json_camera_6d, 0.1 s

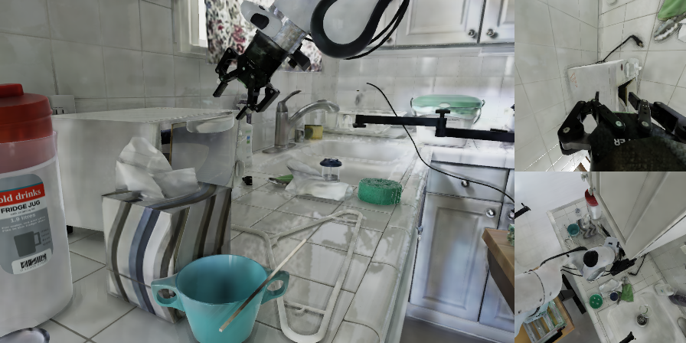R -63 -142 743, -58 68 45, 69 71 -17, 66. Camera 257, 2 -97 -24
{"arm": {"position": [-0.063, -0.142, 0.743], "rotation": [0.434, -0.207, 0.877, 0.686, 0.707, -0.173], "gripper": 0.066}}

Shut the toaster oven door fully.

{"arm": {"position": [-0.082, -0.137, 0.749], "rotation": [0.423, -0.208, 0.882, 0.687, 0.708, -0.162], "gripper": 0.066}}
